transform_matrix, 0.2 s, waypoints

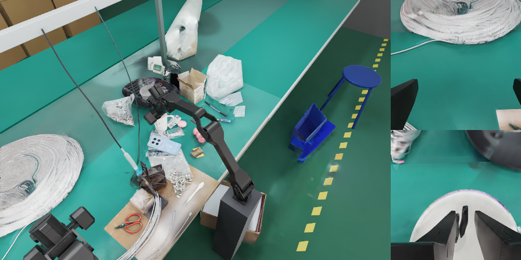R 591 -389 100, 57 -16 -80, -11 -99 13, 17. L 355 289 274, 77 -1 -64, -2 -100 0, 86. Camera -142 250 1052, 39 -53 -75, -80 -60 0
right matrix: 0.813 -0.106 0.573 0.591 -0.013 -0.986 -0.164 -0.389 0.582 0.126 -0.803 0.100; gripper: 0.017
left matrix: 0.637 -0.019 0.771 0.355 -0.012 -1.000 -0.014 0.289 0.771 0.000 -0.637 0.274; gripper: 0.086

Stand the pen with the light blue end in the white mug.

right matrix: 0.811 -0.108 0.575 0.580 -0.013 -0.986 -0.166 -0.387 0.585 0.127 -0.801 0.130
left matrix: 0.637 -0.018 0.771 0.355 -0.012 -1.000 -0.013 0.289 0.771 -0.001 -0.637 0.274
